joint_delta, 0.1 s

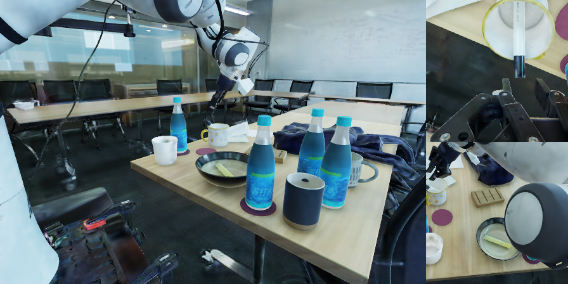R joints 6 55 24 -63 13 120 -111, 704 386 171, -10 51 -86, -85 -49 -19, 35. Camera 91 -380 325, 60 74 -30, 78 -62 0

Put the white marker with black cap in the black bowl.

R506497492488498511518499
